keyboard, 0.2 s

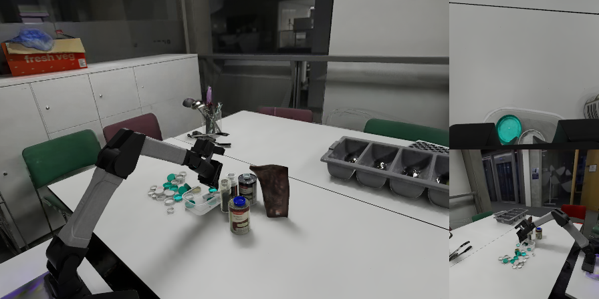R -78 596 939, 39 70 60, 84 0 -55, 19. Camera 640, -2 41 91, 100 6 0

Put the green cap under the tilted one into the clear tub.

> a17 r32 s5 k1 e3 j2
